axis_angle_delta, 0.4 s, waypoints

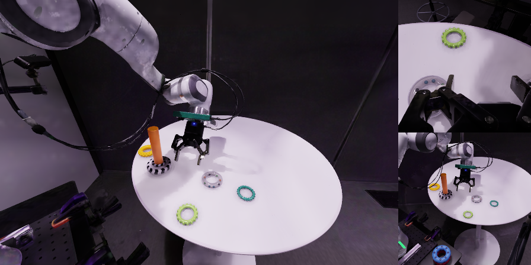R 528 -61 75, -63 -35 -69, -47 88 -2, 83. Camera 254 -418 454, 60 63 -48, 72 -69 -1

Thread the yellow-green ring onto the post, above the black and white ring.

position: -9.1 -10.9 -1.8; rotation: 0.56 -0.27 0.78 2.3; gripper: 8.4
